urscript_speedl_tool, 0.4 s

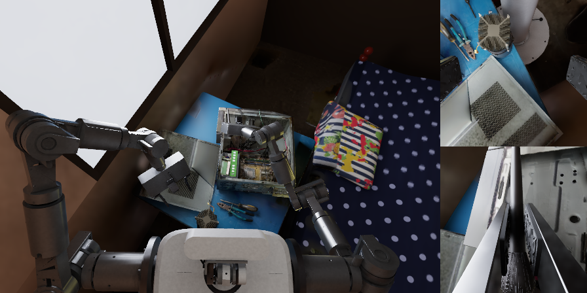R 72 1147 651, -32 74 59, 94 34 8, 11. L -145 1006 260, 24 91 -33, -81 0 -59, 94. Camera 1339, 2 91 42, 100 -2 0

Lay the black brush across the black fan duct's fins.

speedl(in_tool([0.022, -0.017, -0.044, 0.00, 0.00, 0.00]), a=5) # right
rq_move(255) # right
speedl(in_tool([0.000, 0.000, 0.000, 0.00, 0.00, 0.00]), a=5) # left
rq_move(0) # left
